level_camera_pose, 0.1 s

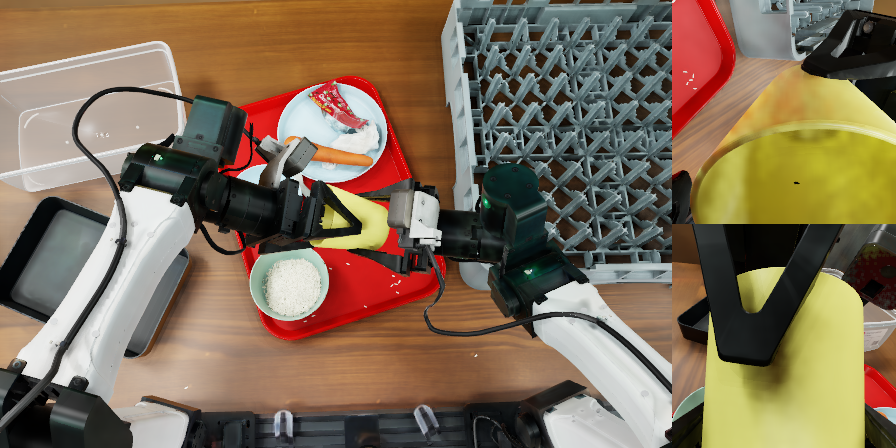R 23 672 213, -96 21 17, 14 -17 98, 66. L -16 666 201, 83 54 -11, 53 -84 -8, 94. Camera 891, -1 95 30, 100 1 0
R506668303404521517514483598066 L496667300583554489553416492094

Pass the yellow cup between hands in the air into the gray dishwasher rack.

R512673305405524519517487598026 L489660304583555493554417488095
